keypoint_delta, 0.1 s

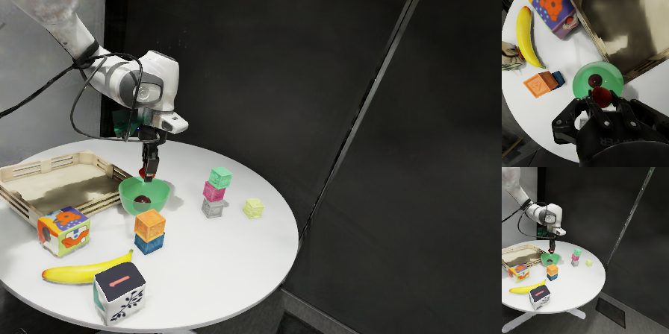R -199 431 706, 0 100 0, -44 0 90, 45. Camera 569, 12 41 90, 96 -28 0

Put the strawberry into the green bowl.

R500506500486500539522501466
